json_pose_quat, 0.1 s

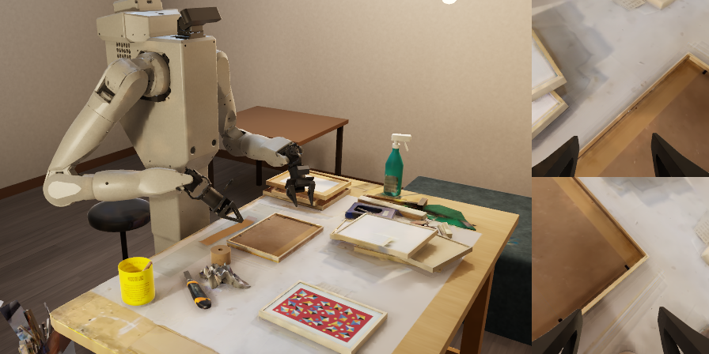R 371 -101 133, 67 38 -64, 68 -67 31, 58. L 485 144 134, 56 -53 -64, -70 -72 -2, 56. Camera 1407 -1447 906, -53 77 -34, 82 57 0
{"right": {"position": [0.371, -0.101, 0.133], "rotation": [0.023, -0.809, -0.407, -0.424], "gripper": 0.058}, "left": {"position": [0.485, 0.144, 0.134], "rotation": [0.152, 0.837, -0.343, 0.397], "gripper": 0.056}}

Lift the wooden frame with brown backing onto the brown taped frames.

{"right": {"position": [0.358, -0.075, 0.128], "rotation": [0.034, -0.792, -0.466, -0.393], "gripper": 0.052}, "left": {"position": [0.498, 0.135, 0.127], "rotation": [0.174, 0.824, -0.408, 0.352], "gripper": 0.050}}
